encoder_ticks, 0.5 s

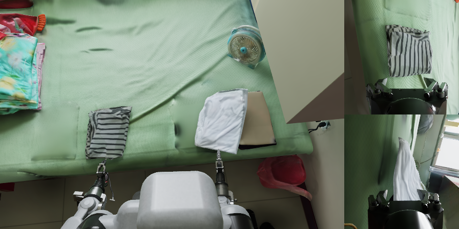R joints -89 73 18 76 -78 -18 34, 380 -288 58, 98 -7 -17, 18 20 96, 71. L joints 116 -45 -32 -123 -130 -18 -12, 302 323 150, 74 -2 -67, 67 -3 74, 87. Camera 24 -25 1504, 38 0 -92, -3 -100 -1
1036,2876,2257,2908,1164,1849,2436,71,3369,1540,1680,654,564,1839,1912,87

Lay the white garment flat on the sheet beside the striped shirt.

1096,2846,2239,2887,1194,1852,2404,72,3369,1540,1680,654,564,1839,1912,87
